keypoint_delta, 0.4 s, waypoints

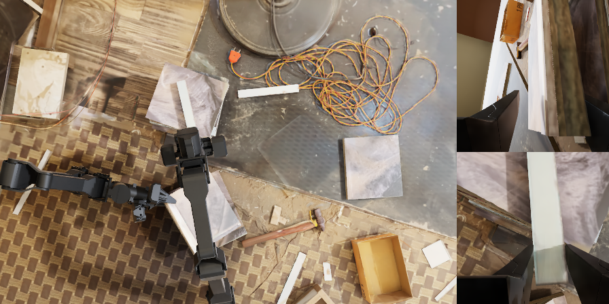R -101 1318 105, -8 88 47, 99 -1 17, 24. L -185 1432 -85, 92 32 -23, -37 90 -21, 46. Camera 1537, 0 100 6, 100 0 0

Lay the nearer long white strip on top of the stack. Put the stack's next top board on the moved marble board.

R499516506525500503478500495 L509514497466547503504524512
